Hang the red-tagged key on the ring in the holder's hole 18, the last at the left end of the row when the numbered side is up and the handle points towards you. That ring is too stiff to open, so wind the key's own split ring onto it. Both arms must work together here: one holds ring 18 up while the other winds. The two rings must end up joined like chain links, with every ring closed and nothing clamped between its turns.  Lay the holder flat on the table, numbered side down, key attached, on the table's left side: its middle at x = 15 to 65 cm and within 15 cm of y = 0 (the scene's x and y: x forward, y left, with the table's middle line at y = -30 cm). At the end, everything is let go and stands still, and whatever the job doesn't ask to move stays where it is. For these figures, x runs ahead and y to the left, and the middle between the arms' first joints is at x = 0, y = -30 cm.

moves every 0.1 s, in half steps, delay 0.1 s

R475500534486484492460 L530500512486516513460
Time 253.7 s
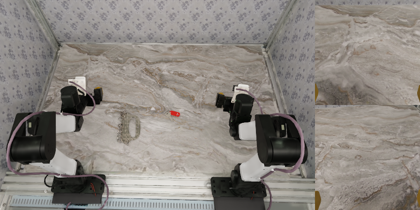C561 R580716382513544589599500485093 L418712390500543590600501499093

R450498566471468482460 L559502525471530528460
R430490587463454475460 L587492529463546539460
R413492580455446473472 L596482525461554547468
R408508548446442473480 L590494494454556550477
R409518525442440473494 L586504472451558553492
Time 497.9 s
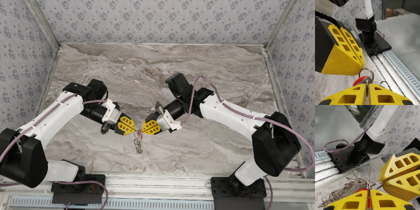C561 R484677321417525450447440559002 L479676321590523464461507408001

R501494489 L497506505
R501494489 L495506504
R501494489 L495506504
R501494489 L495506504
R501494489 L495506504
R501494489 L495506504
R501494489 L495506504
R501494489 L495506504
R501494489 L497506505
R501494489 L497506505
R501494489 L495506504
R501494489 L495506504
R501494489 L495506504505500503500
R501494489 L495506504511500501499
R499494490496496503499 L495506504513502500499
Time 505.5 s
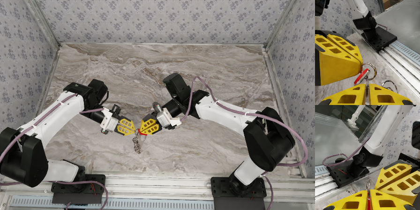C561 R483675320419512442447443562002 L479677321589526463456534417001

R481526497508500498499 L497496505
R481524497508502498499 L497494505
R481522497508502498499 L497492505
R483522498508502498499 L497492505
R484522496510502499499 L498492504
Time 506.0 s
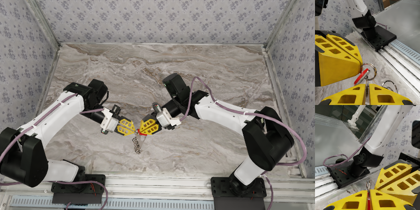C561 R482676320419511442447443563002 L479678321589527463455534417001

R484522496510502499499 L497492505
R484522496510502499499 L497492505
R484522496510502499499 L497492505
R481522497511502497499 L498492504
R481524497513504493499 L498492504
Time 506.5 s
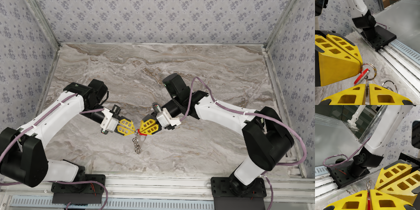C561 R482676320419511442447443563002 L479678321589527463455534417001

R480524496514506492499 L498492504
R479524497516508491499 L498492504
R479524497517508489499 L497490505
R478524499519510490499 L499490506
R478522499520510488499 L499488506497496496500
R478522499520512488499 L501484507497496494500
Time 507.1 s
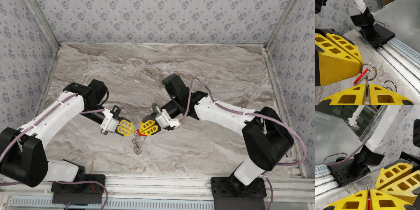C561 R482677319419513443446443562002 L479679321588529463454533417001

R477520501523512487499 L501482507498496492500
R478518502523514487499 L502480508499496490500
R480518503522514489499 L504478509500494488500
R482516504521512491499 L506476510498494487500
R482516504519510490499 L506476510498494487499
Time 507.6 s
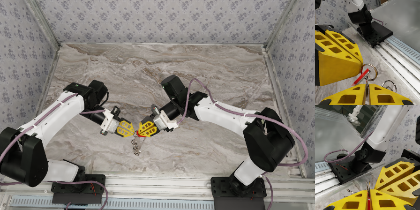C561 R481678319419517444446444562002 L478680320587531462453531417001

R482516504518510492499 L505476512500494487500
R482514504518510492499 L506476510500494487500
R482514504520510493499 L506476510499494486499
R482514504520510493499 L506476510499494486500
R481514506519510494499 L505474512500494487500
R483512507519510494499 L505474512500494487499
R483514507519510494499 L505474512500494487500
R484514505517510493499 L505474512500494487500
R484514505517510493499 L505474512500494487499
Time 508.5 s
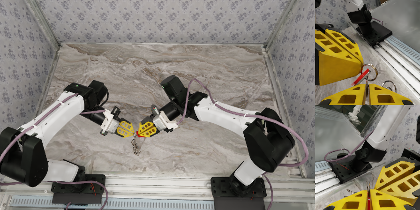C561 R481678319419518444445444562002 L478680320587531462453530417001

R484514505517510493499 L505474512500494487500
R484514505517510493499 L505474512500494487500
R484514505517510493499 L505474512500494487500
R484514505517510493499 L505474512500494487500
R484514505517510493499 L505474512500494487500
R484514505517510493499 L505474512500494487500
R484514505517510493499 L505474512500494487499
R484514505517510493499 L505474512500494487499
R484514505517510493499 L505474512500494487499
R484514505517510493499 L505474512500494487499
R484514505518510492499 L505474512500494487499
R484514505517510493499 L505474512500494487500
R484514505517510493499 L505474512500494487499
R483514507519510494499 L505474512500494487499
R484514505517510493499 L505474512500494487499
R484514505517510493499 L505474512500494487499
R484514505518510492499 L505474512500494487499
R484514505517510493499 L505474512500494487499
R482514504520510493499 L505474512500494487499
R481514506521512491499 L505474512500494487499
R481516506522512489499 L505474512500494487499
R479516505524514490499 L505474512500494487499
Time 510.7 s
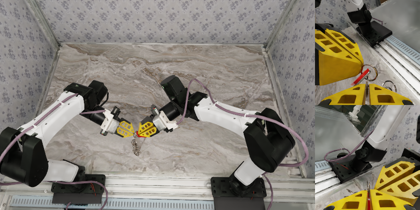C561 R481678319419518445445444562002 L478680320587531462453530417001

R478516506524514490499 L505472512499494486499
R478516506525514488499 L507472513500494484500
R479516505523514487499 L507472513500494484499
R479518505523514487499 L508470511500494484499
R478516506522512489499 L508470511500494484500
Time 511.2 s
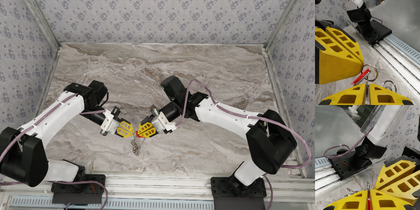C561 R481678319418522447445444562002 L478681320587532462453530417001

R478516506519510490499 L508470511500494484499
R479514505518510492499 L508468511500494484499
R480514507520510493499 L508468511498494483500
R480514507519508494499 L508468511499494481499
R481514506517508493499 L508466511499494481499
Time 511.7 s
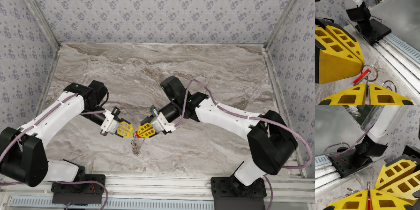C561 R480679318418524448445444562002 L478681320587533462452530417001

R481514506517508493499 L508466511499494481499
R481512506517508493499 L508466511499494481499
R481514506521510491499 L508466511499494481499
R479514505523512487499 L508466511498494483499
R479512505526514487499 L508466511499494481499
R478512506528516486499 L509466512499494481499
R479512505528516486499 L509466512499494481499
R479512505526516485499 L509466512499494481499
R479512505526516485499 L509464512500494479499
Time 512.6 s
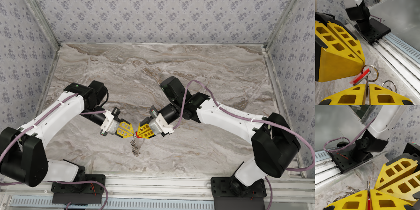C561 R480679318417530453445444562002 L477681320586533462452529417001

R479512505525516484499 L509464512500494479499
R481510506523512487499 L511462513500494479499
R481510506519510490499 L511462513498494478499
R483508507517508493499 L511460513498494478499
R483508507516508495499 L511460513498494478499
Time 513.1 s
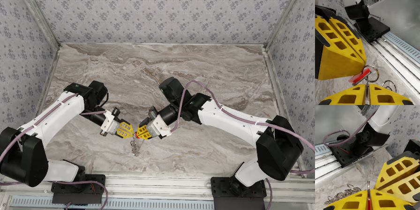C561 R480679318417536457444444561002 L477682320586534462452529417001

R483508507516508495499 L511460513499494477499
R483508507516508495499 L511460513499494477499
R483508507516508495499 L511460513498494478499
R483508507516508495499 L511460513498494478499
R483508507516508495499 L511460513498494478499
R483508507516508495499 L511460513498494478499
R483508507516508495499 L511460513498494478499
R483508507516508495499 L511460513499494477499
R488506509516508495514 L511460513499494477499
R495504513516508495513 L511460513498494478499
R500502516516508495510 L511460513498494478499
R509504541519514494500 L507462504493496483499
R513502551523518495500 L504466500492496486499
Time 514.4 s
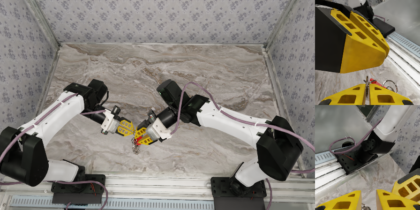C561 R479679313420534451441446560014 L478681322588531464454534418001

R515500556525518496500 L504474497492498489499
R523498558524520493500 L501484494492498493499
R526494557524520493500 L499490493494500499499
R533490557524520493500 L499496493
R539490553524518493500 L497498494
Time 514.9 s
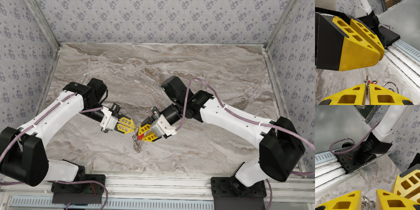C561 R483675316419533452442444560014 L479677323590525465458536417001

R544490553524518490500 L498500495
R547492553522516489500 L498500495
R535502544522514489500
R523514537521514486500
R513524530519514485500
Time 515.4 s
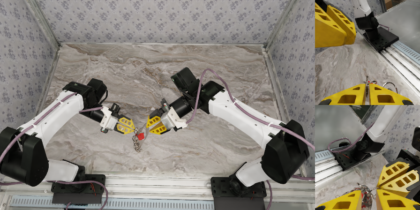C561 R489670319417531454445442560014 L479677322590525464457534416001

R510524533521514486500
R508522536523514487500
R508522536523514487500
R506522535521514486500
R505524532519514485500
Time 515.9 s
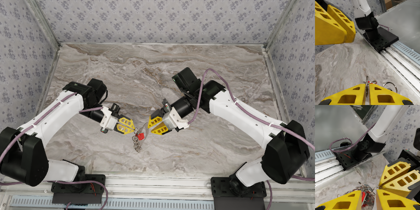C561 R490670320417532455445441559014 L479677322590525464457534416001

R502524526515512485500
R502524522512510486500
R501520519508508489500
R501516514507506492500
R500512509503504495500
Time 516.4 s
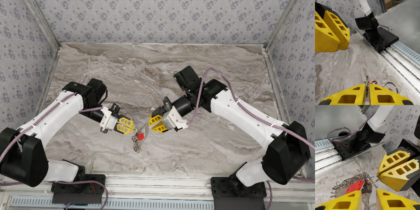C561 R491671322417539460444440558014 L479677322590525464457534416001

R500508504
R499504502
hold
hold
hold
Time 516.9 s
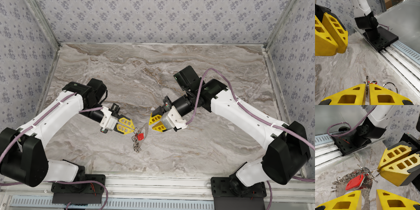C561 R491672323417541462444440557014 L479677322590526464457534416001

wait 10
L487504527495484502499
L474506552491470504500
L464508571487458507500
L462514577486454508500
L462520577484454509500
L461524579482454508500
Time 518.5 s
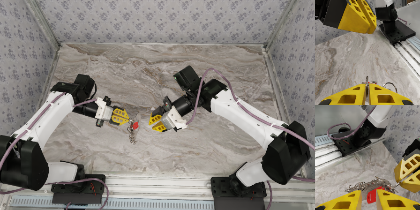C561 R491672323417540461444440558014 L473676332595527483476528407001

L461524584482452508500
L461524584482452508500
L462522586485452508500
L460520590485450508500
L458522593486450508500
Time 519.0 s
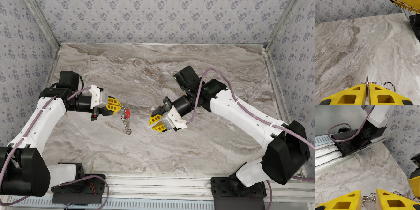C561 R491672323417540461444440558014 L465678348594532511507513401001

L455520596488448509500
L455518596490448510500
L454518598490448510500
L451518599490446510500
L449520602490446510500
